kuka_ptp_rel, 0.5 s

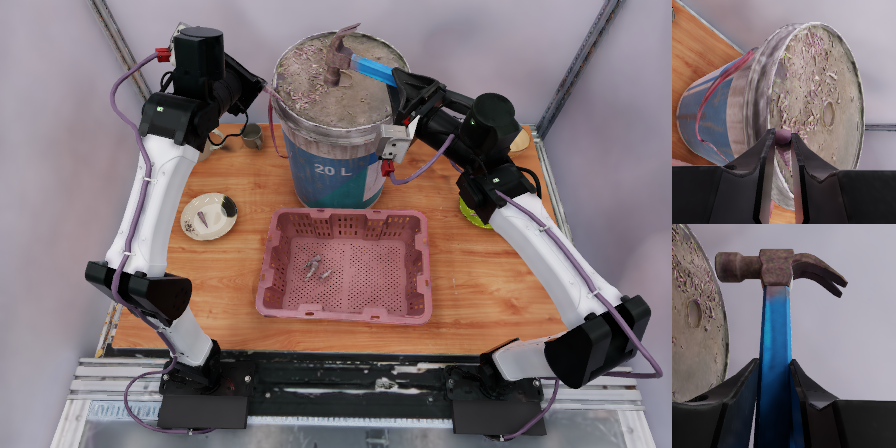R joints 26 79 80 7 -26 -82, 391 -71 485, 61 78 13, -1 -16 99, 25. L joints -16 97 123 -50 -10 -56, 445 174 434, 91 -9 -41, 26 -65 72, 14. Camera -175 5 968, 51 3 -86, 2 -100 -2

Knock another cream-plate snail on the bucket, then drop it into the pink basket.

R: GRIP(0.0)
L: PTP_REL {A1 -6.00, A2 4.77, A3 -4.66, A4 4.82, A5 -3.29, A6 -4.24}
L: GRIP(0.0)
